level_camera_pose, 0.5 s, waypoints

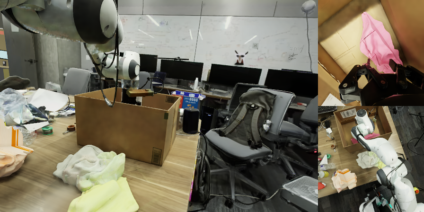R -140 295 802, 0 100 -1, -75 0 -66, 59. Camera 436, 2 25 97, 100 -9 0
R465574450500600499425500434059

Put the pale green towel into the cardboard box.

R463532444500600501423501436058
